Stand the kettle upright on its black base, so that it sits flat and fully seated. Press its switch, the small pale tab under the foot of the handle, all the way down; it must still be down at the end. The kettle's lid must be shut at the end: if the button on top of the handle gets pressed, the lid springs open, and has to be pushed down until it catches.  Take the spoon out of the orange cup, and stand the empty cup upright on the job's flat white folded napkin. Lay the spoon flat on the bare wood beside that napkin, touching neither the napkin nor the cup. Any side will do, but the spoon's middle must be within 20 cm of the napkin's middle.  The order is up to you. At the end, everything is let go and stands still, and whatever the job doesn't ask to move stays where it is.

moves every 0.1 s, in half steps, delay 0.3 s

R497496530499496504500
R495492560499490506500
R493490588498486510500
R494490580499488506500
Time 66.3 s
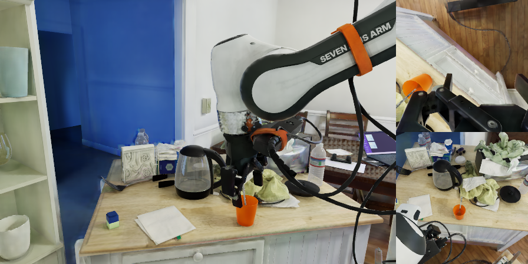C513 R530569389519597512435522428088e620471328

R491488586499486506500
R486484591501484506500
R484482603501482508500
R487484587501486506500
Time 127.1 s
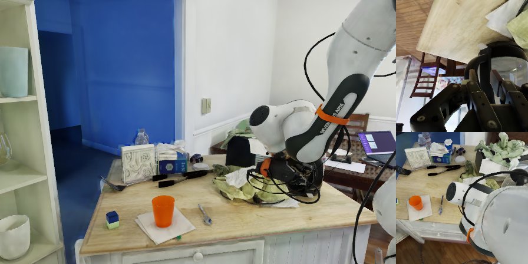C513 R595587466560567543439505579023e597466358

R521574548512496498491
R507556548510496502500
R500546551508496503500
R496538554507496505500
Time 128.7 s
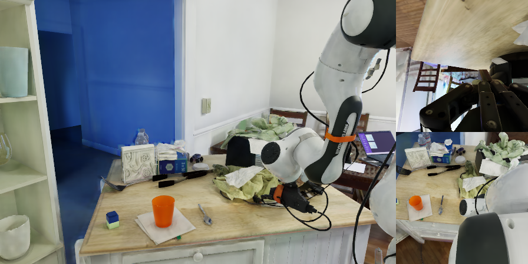C513 R610607472565560546440503580000e592472379

R482512536503494505500
R485512530503496505500
R491512521
R494508511
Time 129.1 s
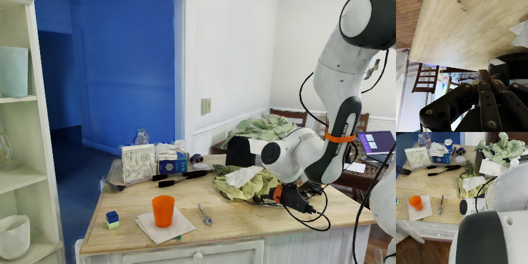C513 R609607474564560548439502579000e591472380

R497504504
hold
R500496498
R501494496
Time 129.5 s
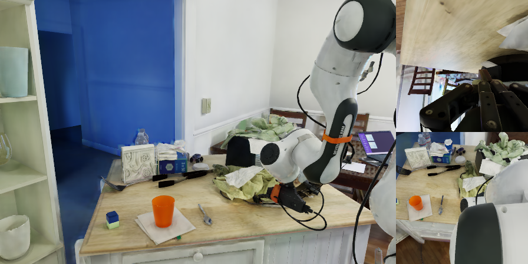C513 R608609477563561549438500579000e591473382

R501494496
R501494496
R501494496
R501494496
R501494496
R501494496
R511504510
R521514523
R529520535
R532528543
R523528536
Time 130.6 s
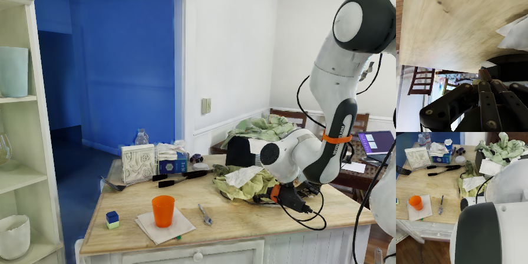C513 R608609478563561549438500579000e591474383

R519530537
R513528534
R513526536
R511528532
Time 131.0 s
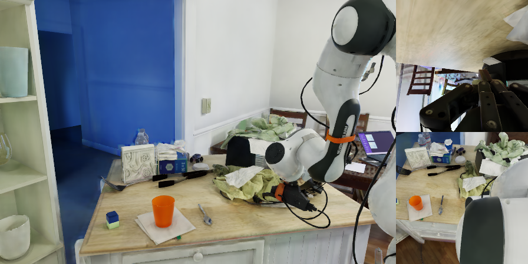C513 R613610481563561549438500579000e592475385

R510530530
R508528528
R505530523
R503532521
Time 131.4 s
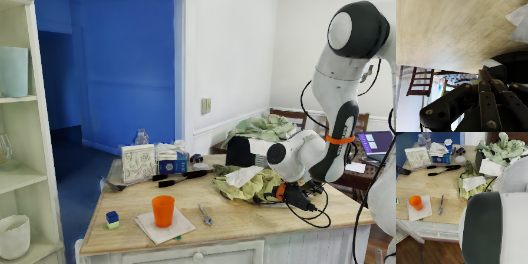C513 R615612484562561549438500579000e591476388

R502532516
R500528514
R500524514
R498520512
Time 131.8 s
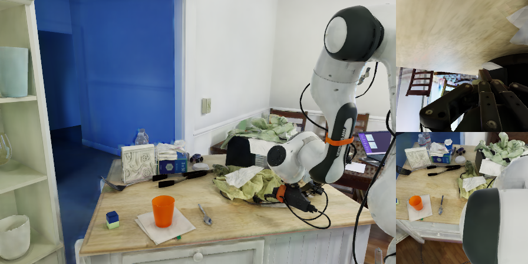C513 R615613485563561549438500579000e591477390

R498518512
R498518512
R500516510
R501512508
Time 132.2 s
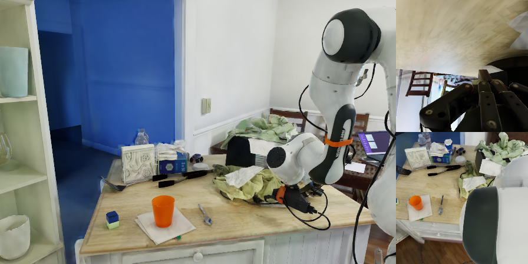C513 R615614486563561549438500579000e591478392

R499508504
R500508502
R500508500
R500508500
